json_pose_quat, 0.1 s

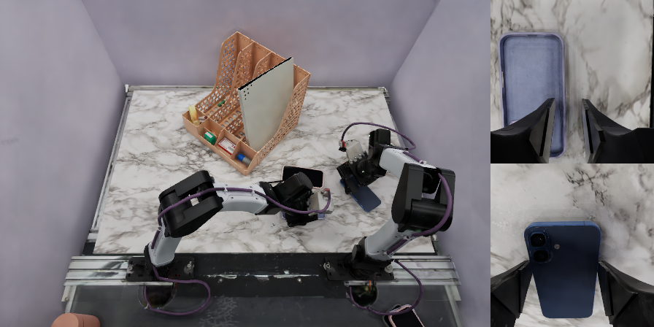R 286 -349 20, 25 14 -96, 52 -85 1, 71. L 157 -149 36, -1 -71 -71, -100 1 1, 29. Camera -168 52 958, 50 -1 -87, 0 -100 1
{"right": {"position": [0.286, -0.349, 0.020], "rotation": [0.034, -0.952, -0.269, -0.141], "gripper": 0.071}, "left": {"position": [0.157, -0.149, 0.036], "rotation": [0.276, 0.652, -0.653, 0.267], "gripper": 0.029}}

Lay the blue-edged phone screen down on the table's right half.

{"right": {"position": [0.289, -0.350, 0.015], "rotation": [0.030, -0.952, -0.270, -0.143], "gripper": 0.058}, "left": {"position": [0.162, -0.155, 0.028], "rotation": [0.277, 0.649, -0.650, 0.282], "gripper": 0.028}}
